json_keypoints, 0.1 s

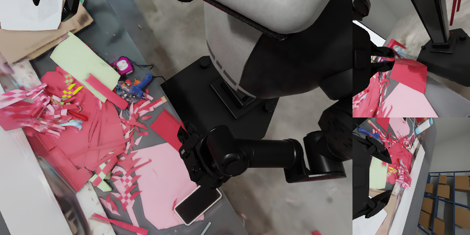R 379 -451 269, 76 30 -57, 38 -93 1, 92. L 220 30 77, -20 -63 -75, 90 19 -40, 9. Camera 311 113 949, -10 -14 -99, -82 57 0
{"right": {"points": [287.1, -486.8, 338.1, 357.4, -398.6, 268.7, 399.8, -502.7, 270.3]}, "left": {"points": [243.4, 105.5, 167.5, 232.3, 32.7, 71.7, 206.8, 27.2, 83.1]}}

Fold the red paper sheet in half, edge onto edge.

{"left": {"points": [253.6, 107.7, 164.3, 234.5, 32.9, 71.9, 217.0, 29.1, 80.7]}}
